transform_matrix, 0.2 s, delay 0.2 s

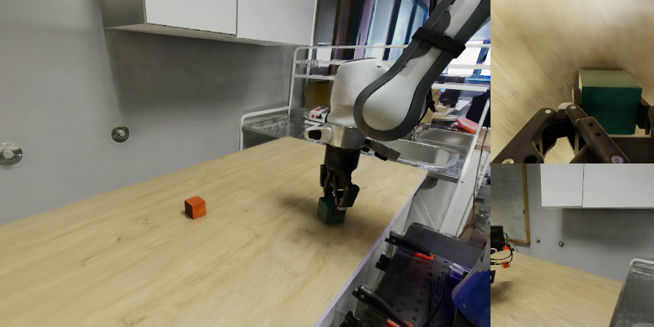R 335 -10 32, 1 0 -100, -79 61 -1, 51. Camera 119 557 370, 63 -69 -37, -73 -68 2
matrix: -0.608 -0.794 0.009 0.335 -0.794 0.608 -0.002 -0.010 -0.004 -0.008 -1.000 0.032; gripper: 0.051

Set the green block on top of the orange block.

matrix: -0.626 -0.780 -0.004 0.343 -0.780 0.626 -0.001 -0.003 0.003 0.003 -1.000 0.065; gripper: 0.011
